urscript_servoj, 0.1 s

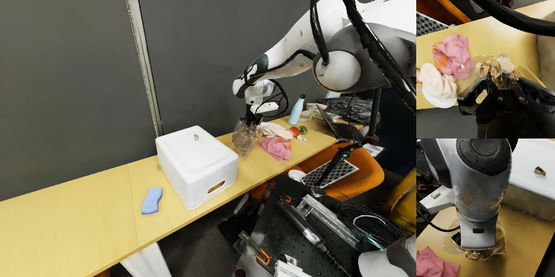R joints 7 45 -44 -93 29 120 -15, 578 -324 157, -11 -2 -99, 50 86 -7, 37. Camera 304 386 568, 54 -64 -55, -75 -66 2
servoj([0.1293, 0.7852, -0.7646, -1.6240, 0.5127, 2.1017, -0.2541])
rq_move(149)

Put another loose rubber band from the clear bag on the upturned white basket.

servoj([0.1411, 0.7766, -0.7662, -1.6598, 0.5172, 2.1242, -0.2540])
rq_move(151)
